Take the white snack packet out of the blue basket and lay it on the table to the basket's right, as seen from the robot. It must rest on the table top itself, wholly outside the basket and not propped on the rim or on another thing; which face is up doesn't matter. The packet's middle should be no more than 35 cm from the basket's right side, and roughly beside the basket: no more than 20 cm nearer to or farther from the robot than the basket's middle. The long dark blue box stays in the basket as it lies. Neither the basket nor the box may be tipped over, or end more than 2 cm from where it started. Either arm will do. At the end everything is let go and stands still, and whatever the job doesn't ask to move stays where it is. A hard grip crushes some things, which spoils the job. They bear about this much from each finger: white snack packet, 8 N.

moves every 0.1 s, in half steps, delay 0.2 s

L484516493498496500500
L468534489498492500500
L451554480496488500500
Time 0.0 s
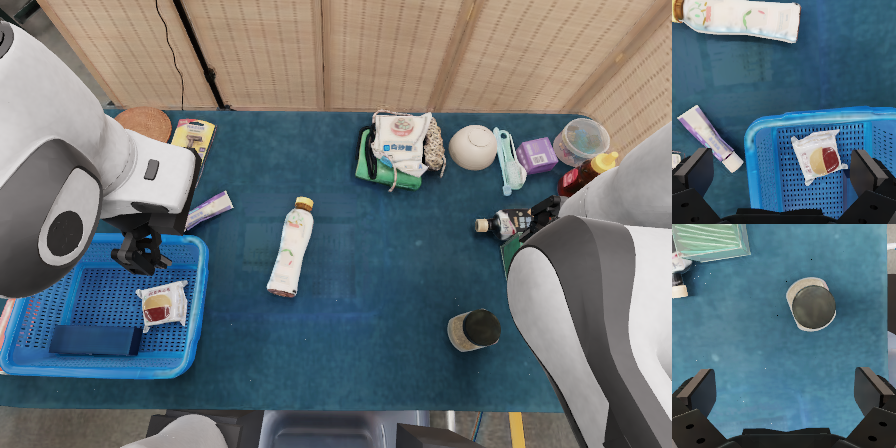C568 R564632281501600500490501400085e553549162 L441631294501600502490502400085e430549175

L435572476498486500500
L427580473498488502500
L445564480500492502500
L445562478500494502500
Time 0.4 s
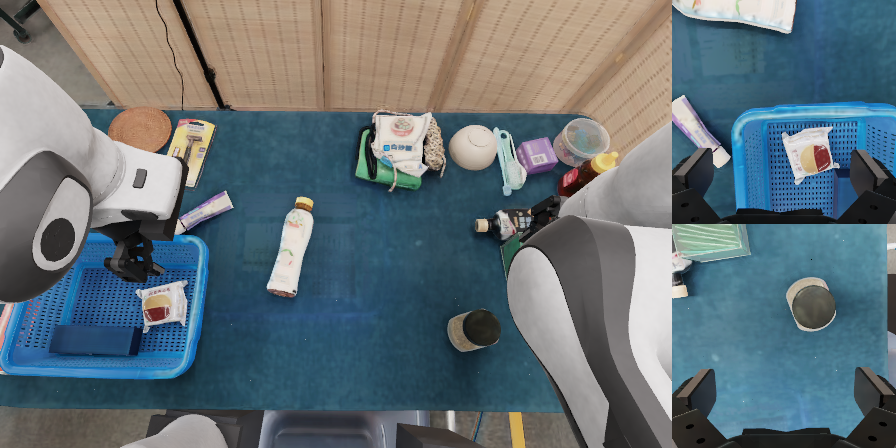C568 R564632281501600500490501400085e553549162 L435637292502600500496500400085e430549175

L443564478500494502500
L435572476500492502500
L447560480
L447564480500494502500
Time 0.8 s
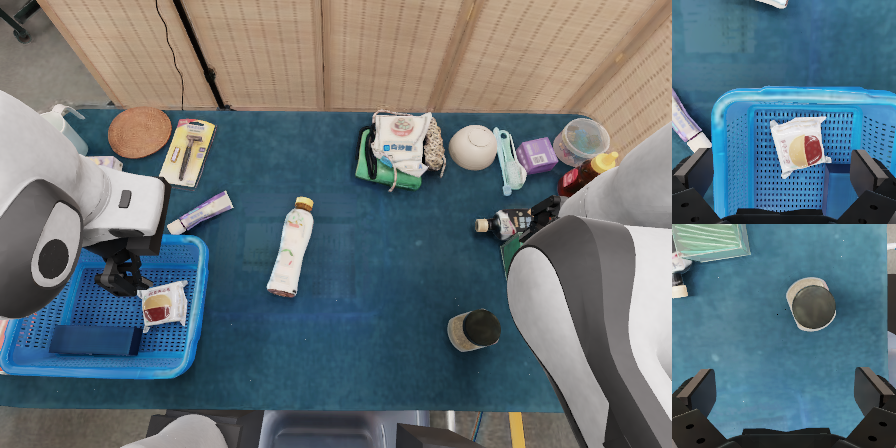C568 R564632281501600500490501400085e553549162 L428646289502600499501499400085e431549174

L445568480500494502500
L437578480498494502500
L449566482
L453574484496496500500
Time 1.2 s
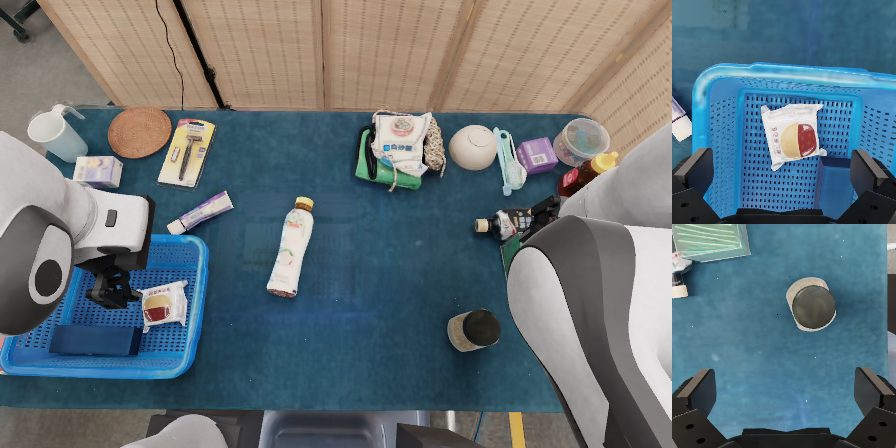C568 R564632281501600500490501400085e553549162 L420653286502600499506499400085e432549175

L454580486496494502500
L451592484496492502500
L461576485496494502500
L466584487496494500500
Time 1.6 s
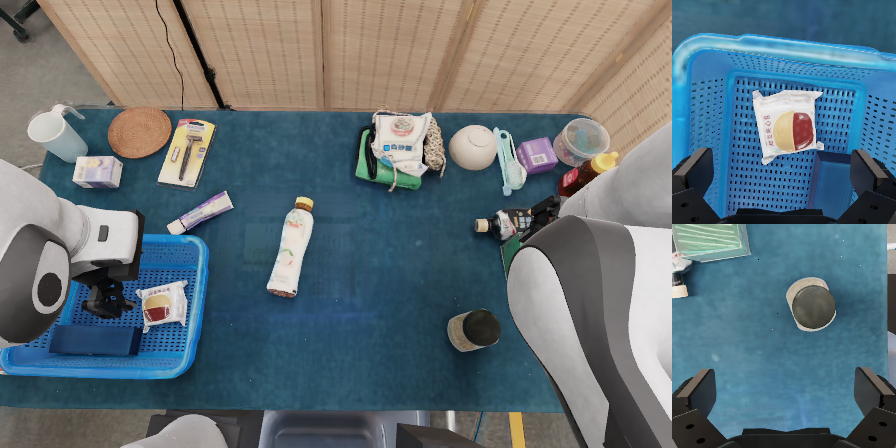C568 R564632281501600500490501400085e553549162 L414662284502600498510498401085e433547180

L472590491496494500500
L474598491496494502500
L478584489494496502500
L482580489494494502500
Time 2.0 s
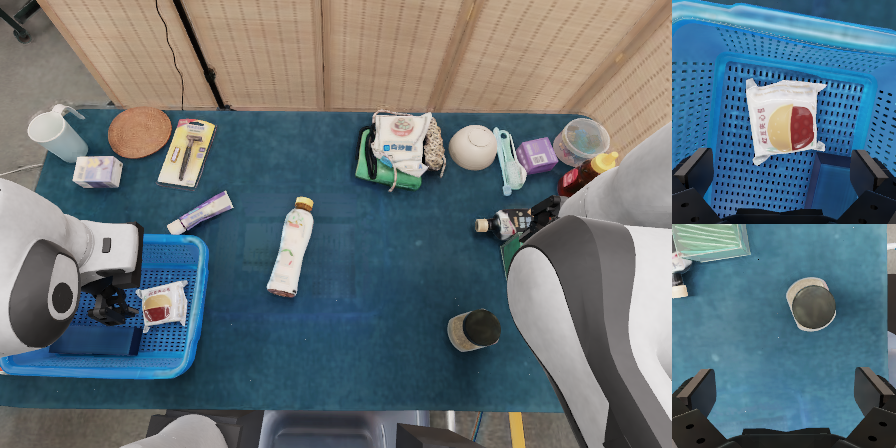C568 R564632281501600500490501400085e553549162 L410673282502600498515497401085e432544189

L486572494494494502500
L488566496496492502500
L490560496496492502500
L492552496496492502500
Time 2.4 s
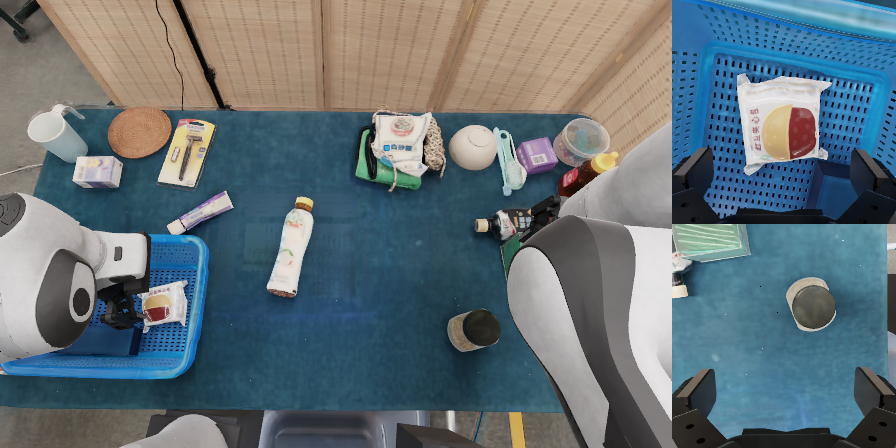C568 R564632281501600500490501400085e553549162 L409682282502600496517496401085e430541201

L494544496498494500500
L494538498498494500500
L494536498
L496530500
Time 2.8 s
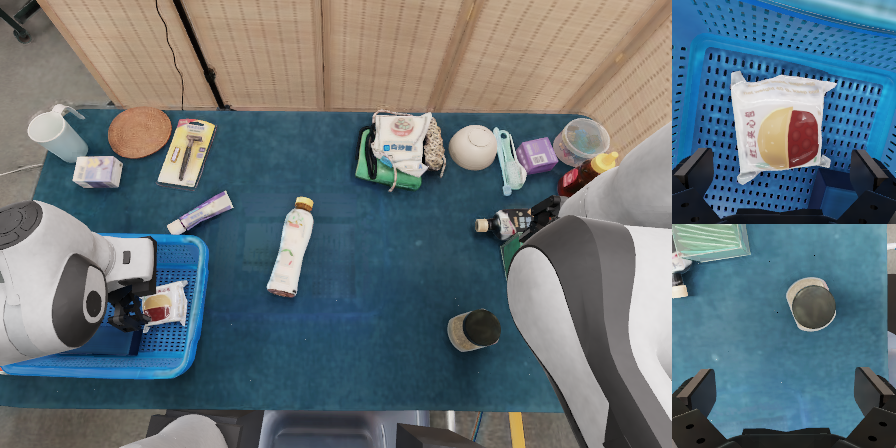C568 R564632281501600500490501400085e553549162 L408688281502600495518495402085e428540209

L498530500
L498530500
L500526502
L500522502
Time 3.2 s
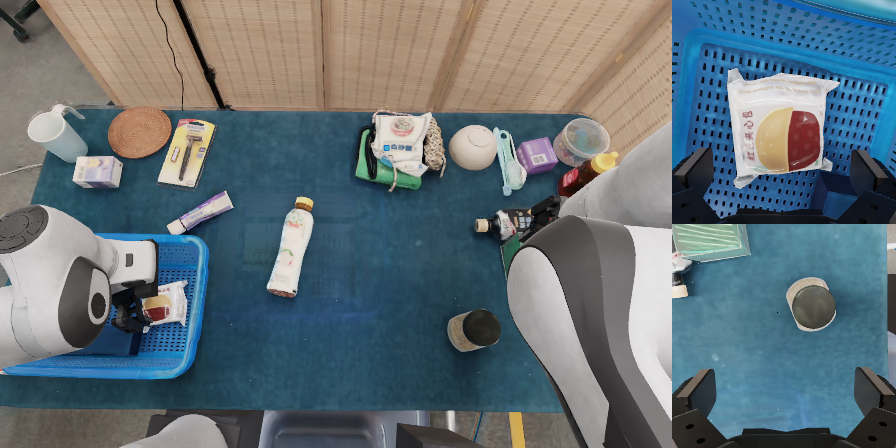C568 R564632281501600500490501400085e553549162 L408691281502600495519494402085e428540213

L500516502
L500514502
L500512504
L500510504
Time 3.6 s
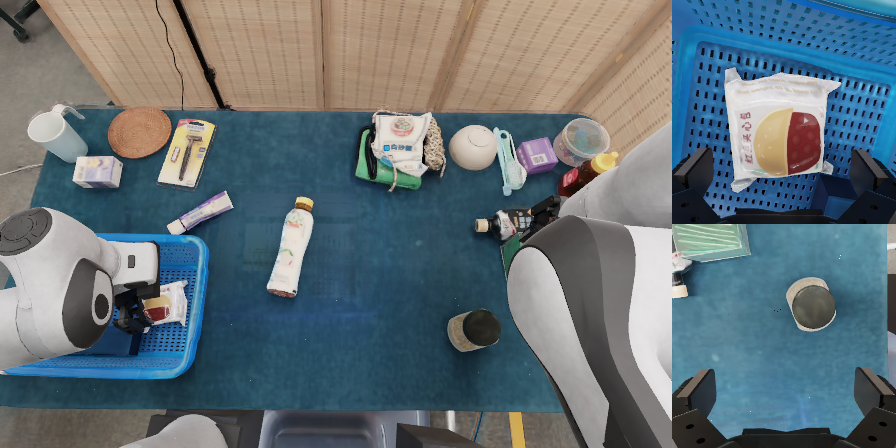C568 R564632281501600500490501400085e553549162 L408693281502600494519494402085e427541216

L500510502
L500508502
L502504502
hold
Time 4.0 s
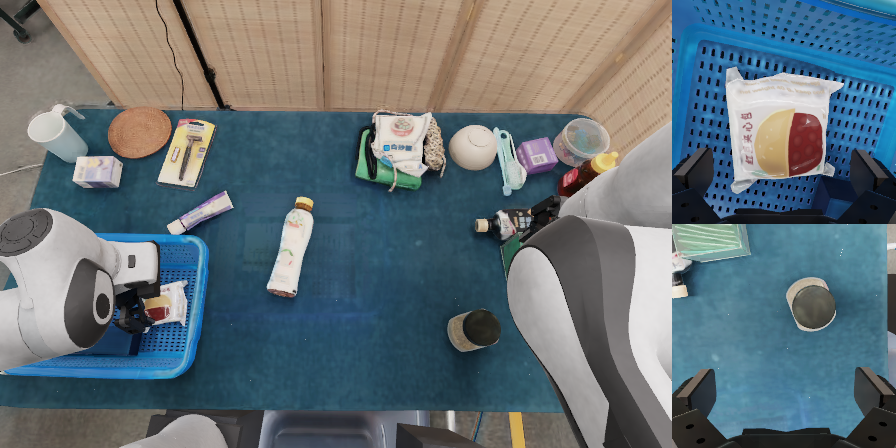C568 R564632281501600500490501400085e553549162 L407694281502600494521494402085e427541217

hold
hold
hold
hold
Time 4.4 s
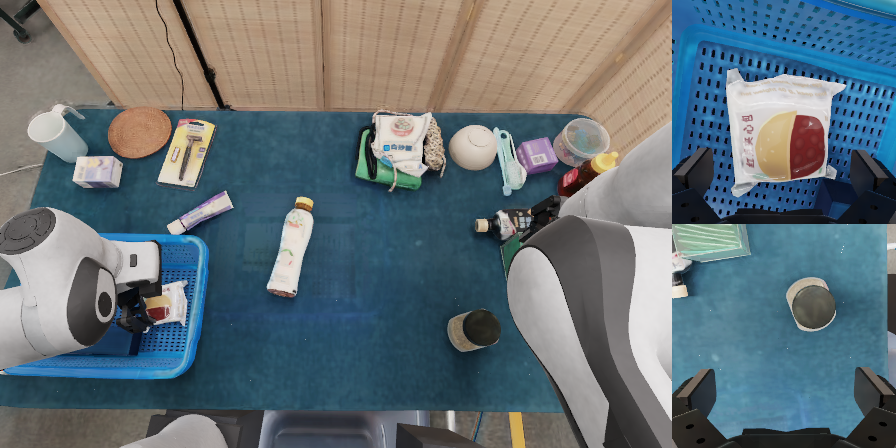C568 R564632281501600500490501400085e553549162 L408694281502600494521494402085e427541219

L500508498
L500518498
L498528498
L500538496
L500544494
L498546494
L498536496
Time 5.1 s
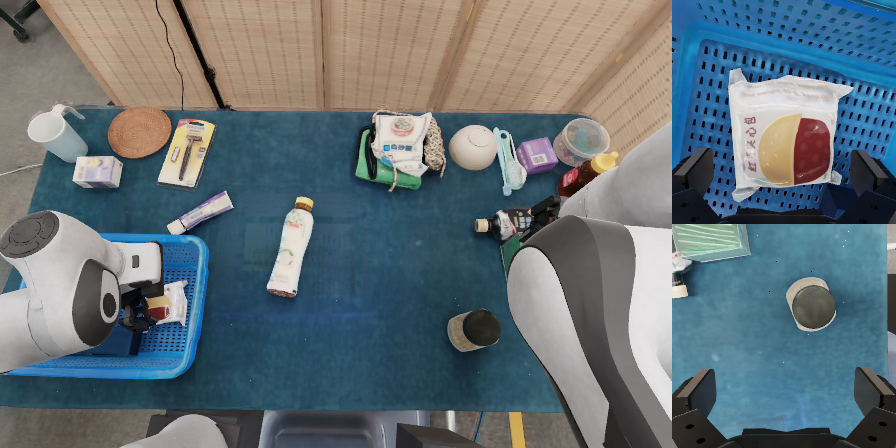C568 R564632281501600500490501400085e553549162 L408697282502600495522495403085e426541223

L496532496
L496528500
L496522502
L498522502
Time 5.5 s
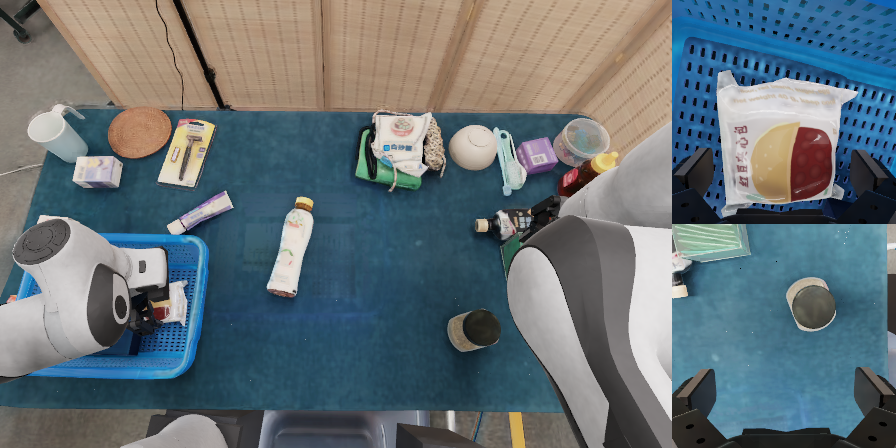C568 R564632281501600500490501400085e553549162 L408702281502600495522494403085e425543230

L500522502
L502518502
L502516502
L502516502
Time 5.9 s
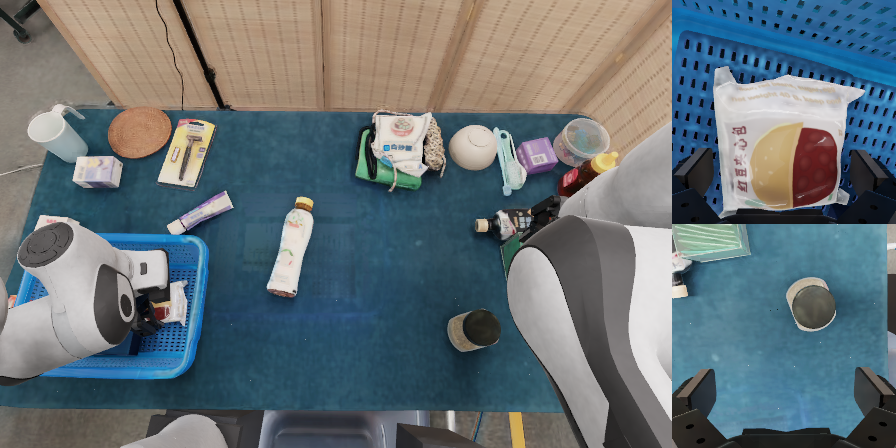C568 R564632281501600500490501400085e553549162 L407705281502600495523494403085e425544235

L502516502
L502516502
L502512502
L500508502
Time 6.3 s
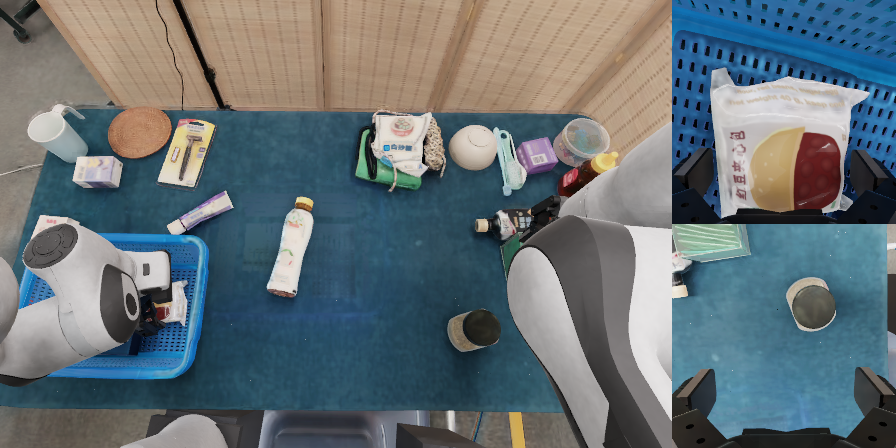C568 R564632281501600500490501400085e553549162 L407706281502600494522494403085e425545237

L498506502
hold
hold
hold
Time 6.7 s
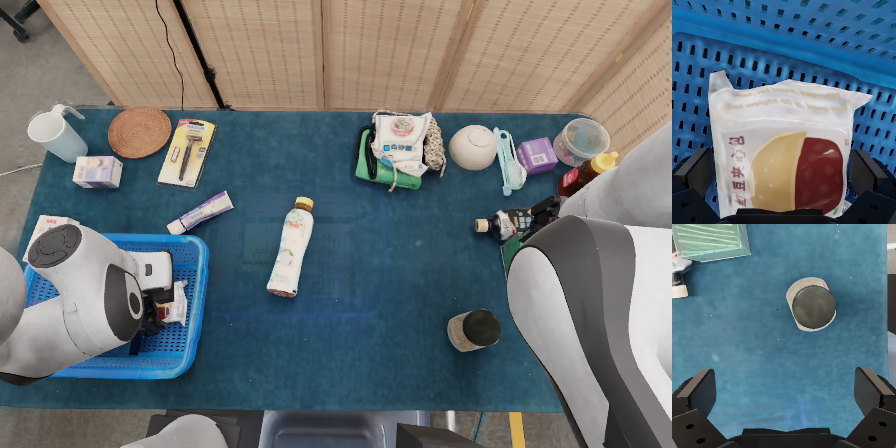C568 R564632281501600500490501400085e553549162 L408707281502600494522494403085e425545239

hold
hold
hold
hold
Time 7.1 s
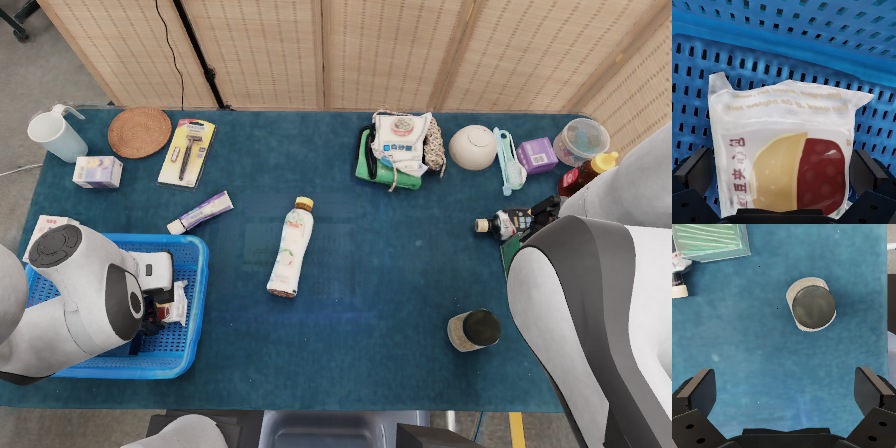C568 R564632281501600500490501400085e553549162 L407708281502600494521494402085e425546240

hold
hold
L502498500500498500489
L502498500500498500489
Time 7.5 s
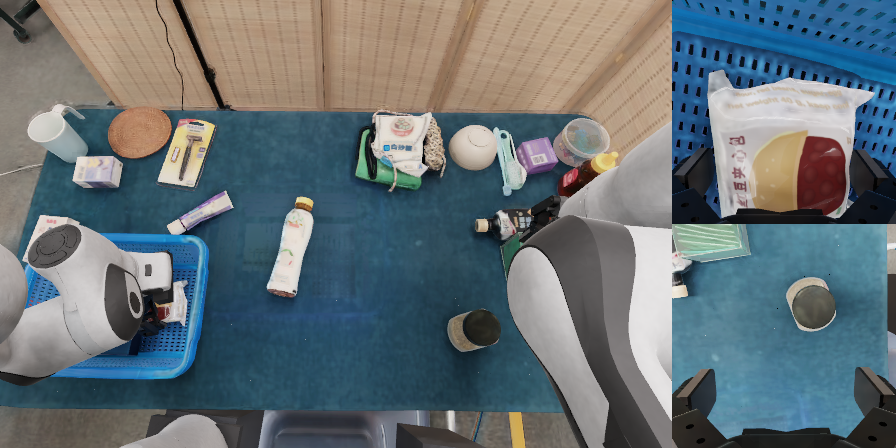C568 R564632281501600500490501400085e553549162 L407708281502600494520494402085e425546240

L502496500500498500492
L502496498
L502488498
L502478498
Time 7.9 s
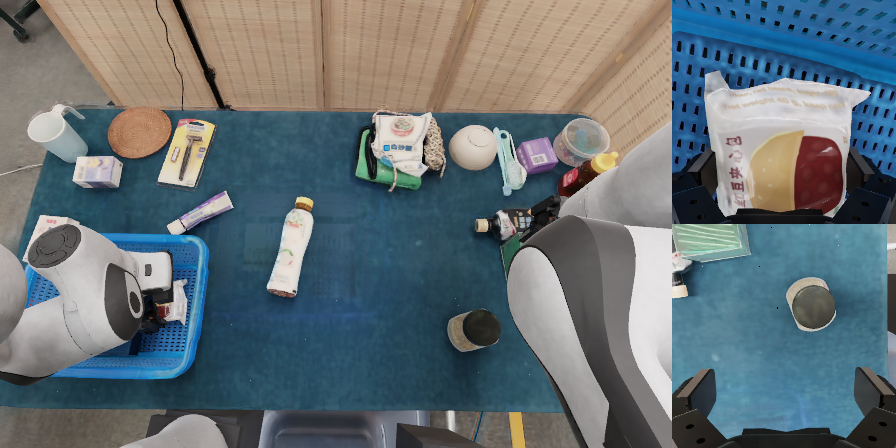C568 R564632281501600500490501400085e553549162 L407708281502600494521494402074e425546240

L502456498
L504432498
L510394498
L514362498
L520342497
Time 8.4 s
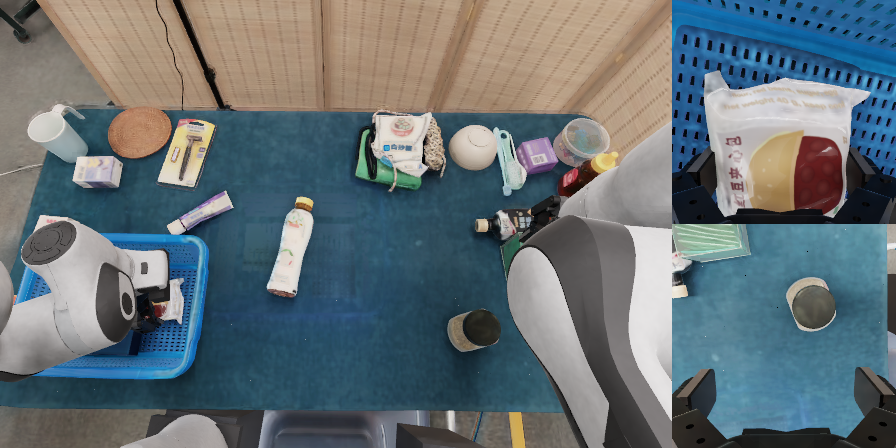C568 R564632281501600500490501400085e553549162 L406705281502600494520493402075e425544234

L522332495
L522354489
L521380485
L513424480
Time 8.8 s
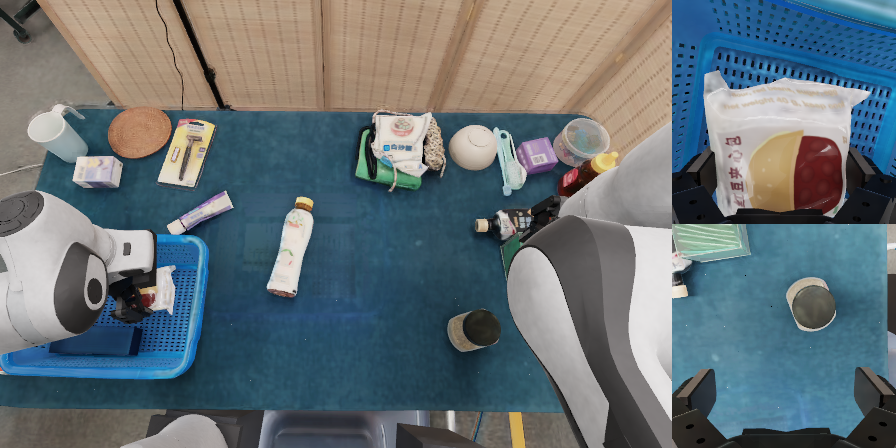C568 R564632281501600500490501400085e553549162 L408686284503600493520493402075e428541211

L507460478
L503482478498498504500
L501494476496498504500
L501498476496498504500
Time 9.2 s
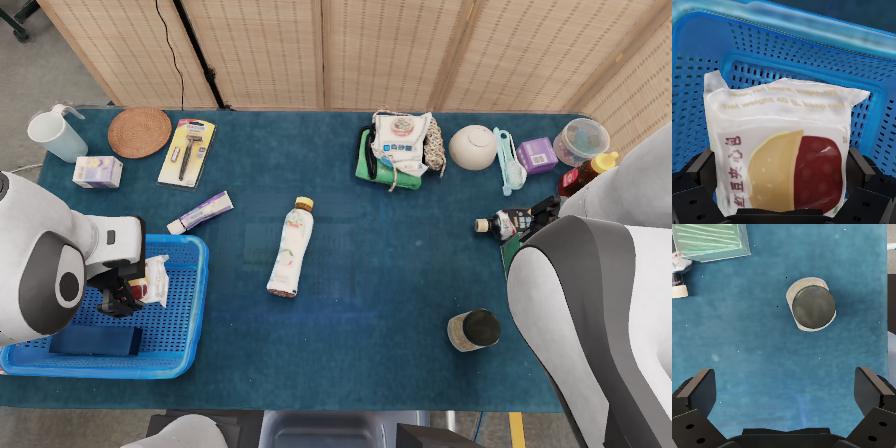C568 R564632281501600500490501400085e553549162 L410674285504600496520496402075e430542195

L501496476496498506500
L501494482
L500494488
L500494494
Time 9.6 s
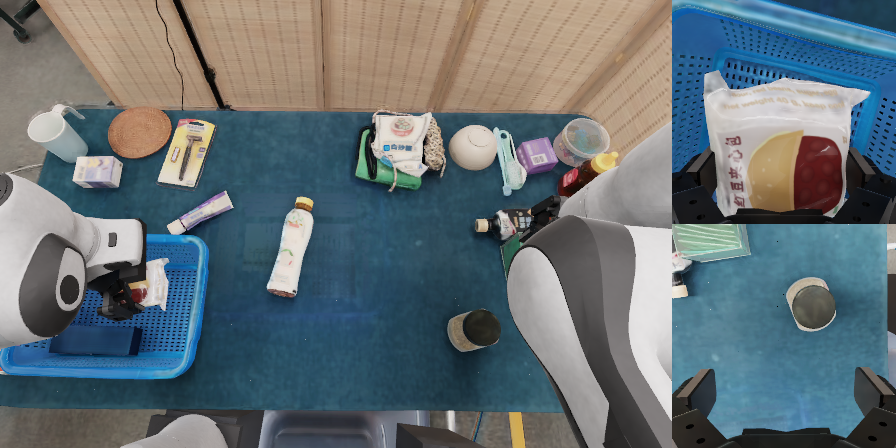C568 R564632281501600500490501400085e553549162 L410675283503600494521494402075e431542194

L500496496
hold
hold
hold
